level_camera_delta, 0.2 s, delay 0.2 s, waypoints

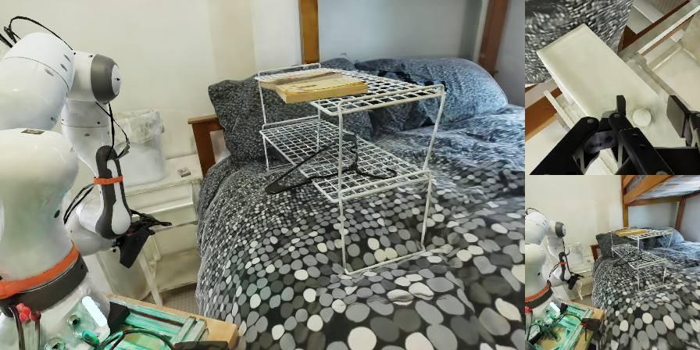R -485 616 954, 37 45 81, -62 77 -15, 44. Camera 490, -5 43 90, 99 12 0

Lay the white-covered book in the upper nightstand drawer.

R500458485499500500501
